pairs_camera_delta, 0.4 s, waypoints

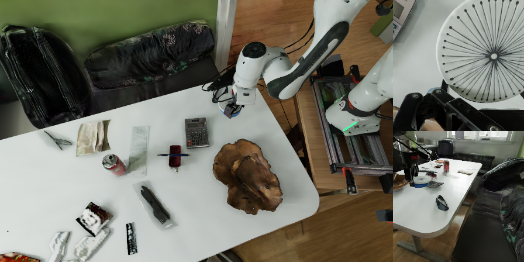R 176 -87 923, -1 46 89, 73 -60 32, 86. Camera 878, 0 -45 -89

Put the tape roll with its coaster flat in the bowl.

position x=+25 y=+142 z=-78 rotation rx=+0.3 ry=+2.1 rz=+2.9 grip=-39
